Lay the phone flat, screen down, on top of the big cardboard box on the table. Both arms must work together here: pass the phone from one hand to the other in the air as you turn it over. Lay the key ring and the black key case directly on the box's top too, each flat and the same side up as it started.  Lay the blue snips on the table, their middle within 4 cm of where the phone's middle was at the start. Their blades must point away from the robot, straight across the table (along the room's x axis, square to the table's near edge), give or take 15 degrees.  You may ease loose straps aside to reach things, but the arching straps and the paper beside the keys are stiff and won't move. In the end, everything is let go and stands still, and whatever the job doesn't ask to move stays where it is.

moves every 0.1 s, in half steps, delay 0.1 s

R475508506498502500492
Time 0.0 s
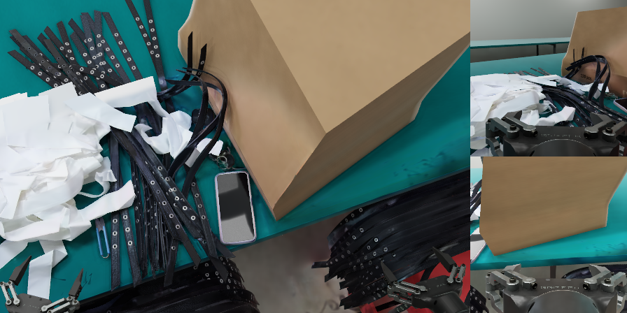C565 R579741311477556580596502526103e620692165 L414744309523528593597501476104e433727156

R451516512496502500492
R404522518492502499495e529516581
R379530523490504497500e524538611
R357532525490502497500
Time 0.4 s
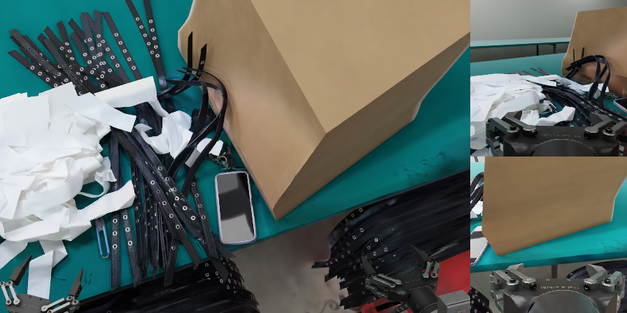C565 R568746314482560578598502522096e621697175 L414744309523528593597501476104e433727156

R351532529490504499500
R346530532492504501500e434604631
R352532535492504501500e439572645
R358538534490504497500
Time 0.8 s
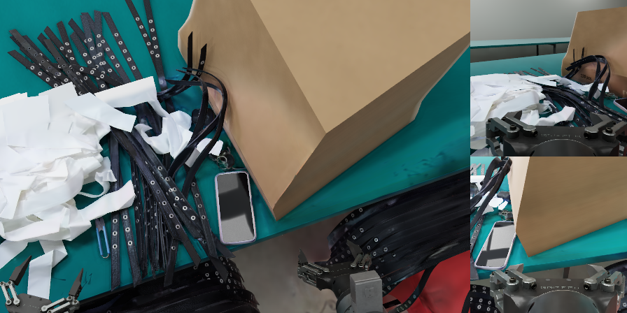C565 R539754320486566573599502517096e610717199 L414744309523528593597501476104e433727156

R356538533488504497500
R363538530488504499500e390550607
R377536531490504497500
R408530520492504497500
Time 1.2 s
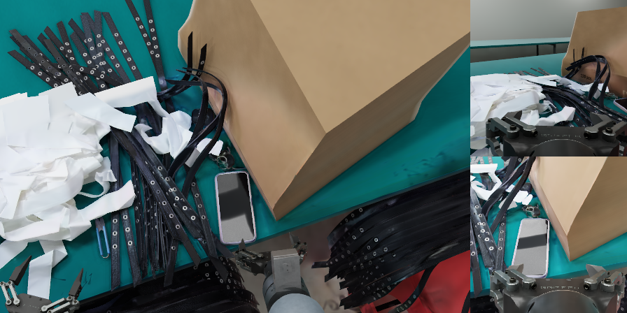C565 R511761326490572569599501513096e591729223 L414744309523528593597501476104e433727156

R437524512494502499500e453502554
R473514508e492490539
R495502508
hold
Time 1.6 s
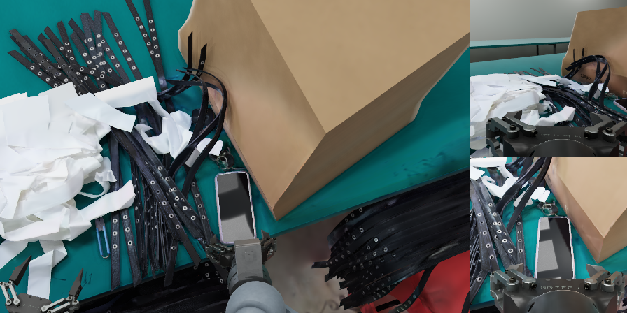C565 R500765328491574566599502511096e580731232 L414744309523528593597501476104e433727156

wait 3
R499518516
R497534532
R498554546e510478547
R495564556e507472557
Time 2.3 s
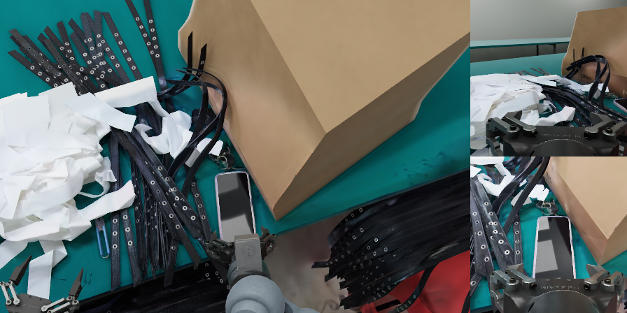C565 R499770332491574566599502511096e581730234 L414744309523528593597501476104e433727156

R506554551
R505540535
R496528522e501480534
R494524520e505476539
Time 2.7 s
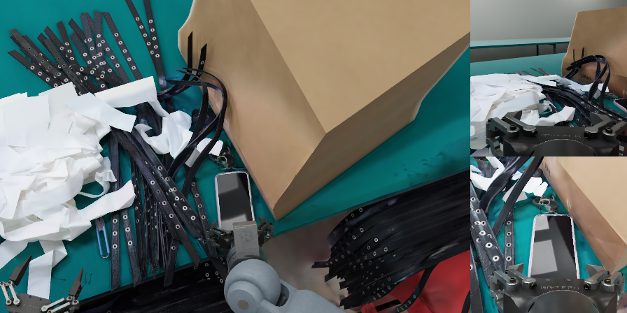C565 R499779341491575566599502511096e581727241 L414744309523528593597501476104e433727156

R501512516
R502506504
hold
hold
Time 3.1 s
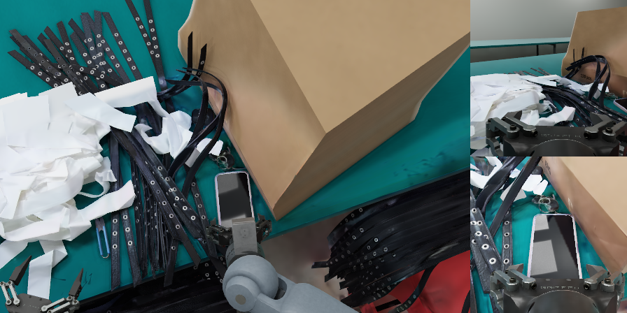C565 R499782343492574566599501511096e582724246 L414744309523528593597501476104e433727156

hold
R498500500500500500472 L508494505498500496500
R498500500500500500472 L513486507497500490500
R498500500500500500480 L525472514495502484500e466494503
R498500500500500500486e508484521 L531468517494502479500e453492504
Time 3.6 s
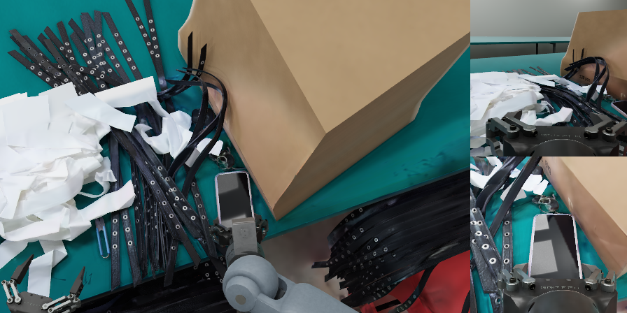C565 R499782343492574566599501511082e582724246 L415742310524529593597495476104e433728157

R498500500500500500486e510480525 L541464518492504475500
R502498500500500498486 L546458522491504469500
R498476498 L548446528491504467500e471512536
R493454493 L550444529489504465500e466512539
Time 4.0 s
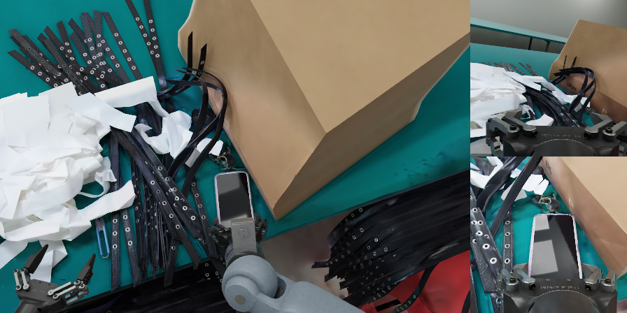C565 R499781343492575566599501511082e583722248 L423735314532529590593473476104e426728161

R473422490 L554450527489506467500
R459402486e488476539 L554446529491504467500
R449380489504502522490e505474533 L552454525487504467500e392460522
R450368496507504539490 L554454523487506467500e415470533
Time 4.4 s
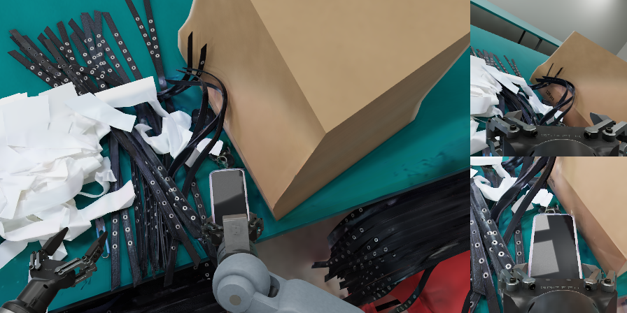C565 R494767340491575565599503510082e582721250 L433724320541527587582447477104e413727167

R470378503505508553490 L552454525489504467500
R475392508504508565490 L552452527489504467500
R485402509502508564490 L552448527489504465500e469500551
R485400507502508564490 L550448527489504467500e469498551
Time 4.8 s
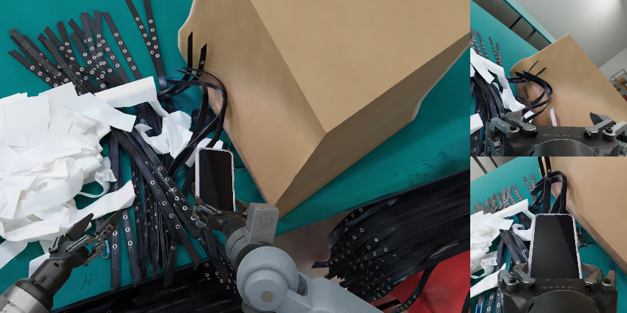C565 R488744341467564569591541505082e588720247 L444714325550522583564425481104e403725176

R483398509502510566490 L550452527489504467500
R483402509502510564490e503526448 L550452527489504465500
R481402506502510564490e487532447 L548452528489504465500e473492552
R479402506502508566490 L548452528487504465500e457480550
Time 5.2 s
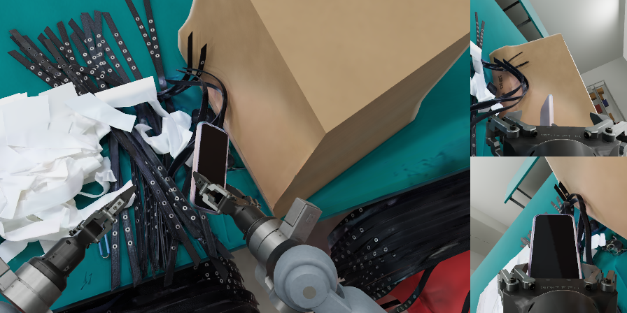C565 R485724344446542573562578501082e591725236 L455704331558515580541410487104e401727187

R479402506502508566490 L544460526487502469500
R481400508500508566490 L544460524491502471500
R479406506500508562490 L536464519492502475500e489496537
R483412509501508558490e440530475 L527472516494502479500e481488530
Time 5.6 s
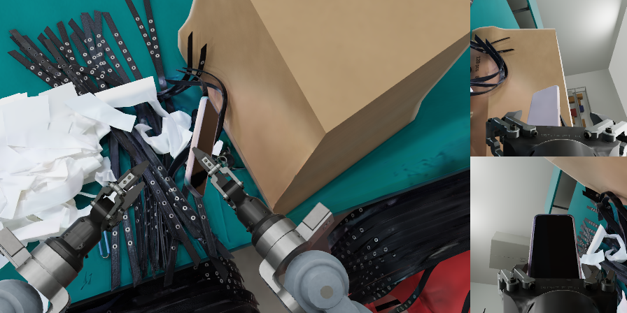C565 R482704346438512577519598501082e584731226 L464695336562508578519402494104e397726196

R484436505500504544490 L521482512495502486500
R488454503499502530490 L517486510495502488500
R490476501501502514490 L509492507497500494500
R490488499e509494513 L502498504
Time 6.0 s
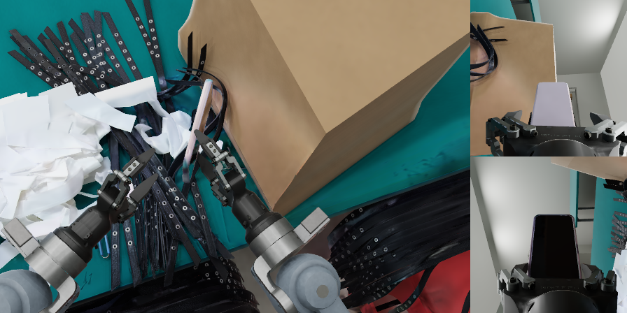C565 R481692347440494580493600501082e575736222 L468690338563504577509400498104e396725200

R488494497e513492515 Le494496499
R488492495
R488490497
R488490497
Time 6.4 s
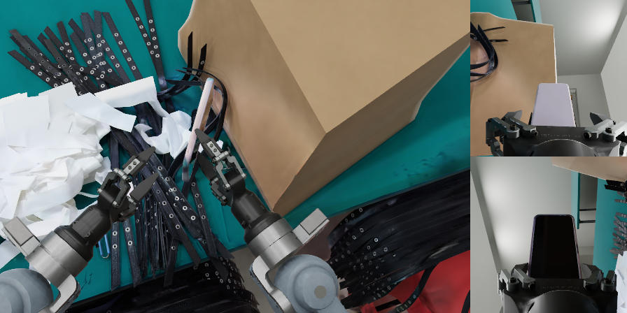C565 R480692348441494580492600502082e576736222 L468691338563504578509400498104e396725201

R492492497
R496496498
R498498498
hold
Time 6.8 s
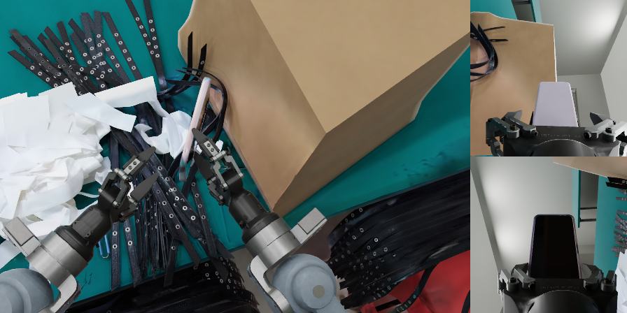C565 R479692347440493580491600501082e576735223 L468691338563504577509400498104e396725202

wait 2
L516502520
L532502541
L550506567
L559506582
L554506571
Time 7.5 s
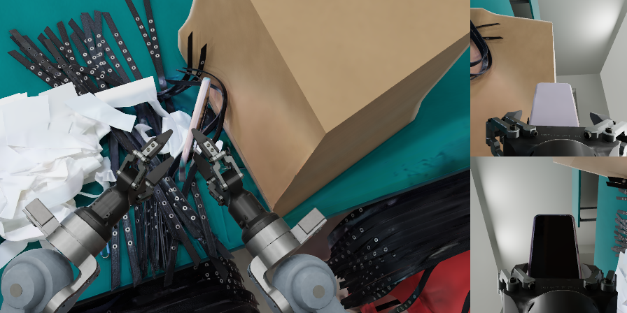C565 R479691347440493580491600502082e576735223 L476690348563503577508400497104e400727212

L539506556
L526508543
L521508534
L510508519
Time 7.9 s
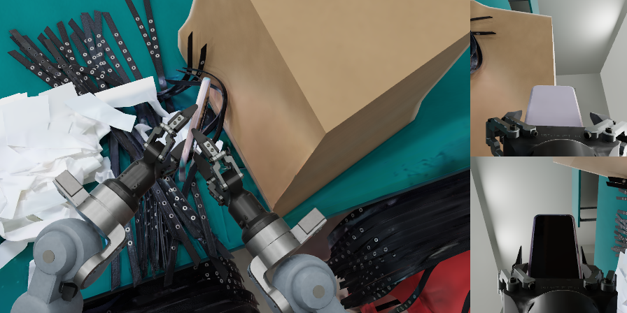C565 R479691347440493580491600502082e576735223 L484690358563503577508400498104e406729224

L503506508
L498504504
L500504502
L500504502
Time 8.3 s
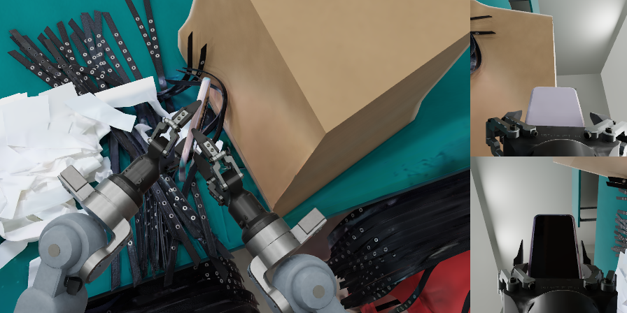C565 R479691347440493580491600502082e576735223 L485691360563504577508400498104e407729226

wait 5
L500500500500500500464
L500500500500500500464
L500500500500500500473
L500498500500500500486
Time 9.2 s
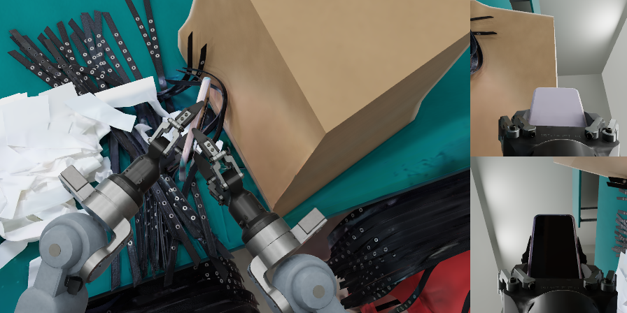C565 R479691347440493580491600502082e576735223 L485691360563504577509400498082e408729226

L500498500500500500486
L500498500500500500486
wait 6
R498500500498498500515
R498500500498498500515
R502500500500500500512
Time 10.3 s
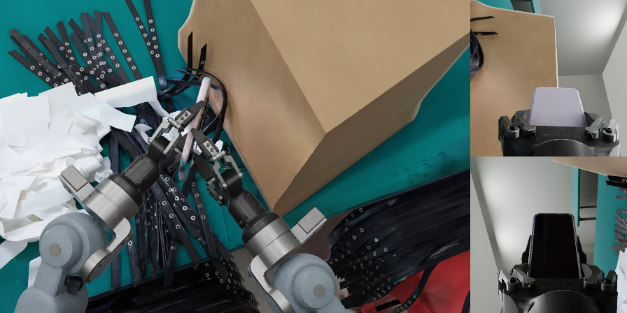C565 R479691347440494579491600501088e576735224 L485692360563505578509400499082e408729226

R504502502
R504502502
R502502502
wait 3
R518504480
R534504459
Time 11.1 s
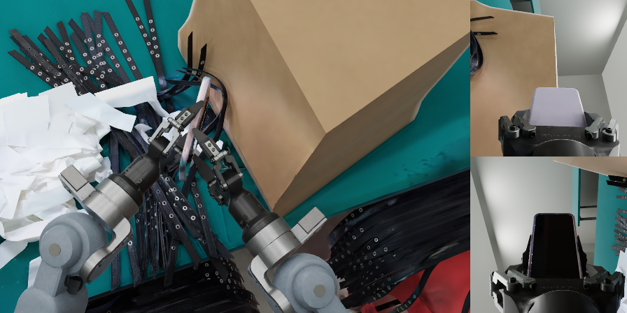C565 R480691346440494580491600501096e578735222 L485691360563504578509400499082e407729227

R550516434501500492500 L508494505505504510490
R559524419501500486500 L515488509512508521490
R534556457499498462500 L524480518519512536490
R504582500499496440500 L534476523524514546490
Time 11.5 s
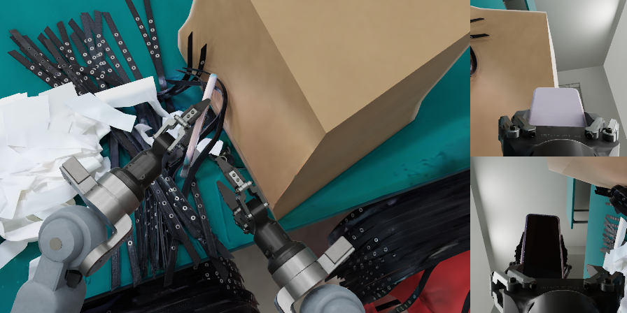C565 R490698335440501580501600500096e588732213 L488689361566507575520402491082e405726231

R494586524500496432500 L538468529527516553490
R494594528498496432500 L540468530527518557490e460414591
R492592527498496434500 L537466531527518557490e460402591
R491594529498496434500 L535464533529518557490
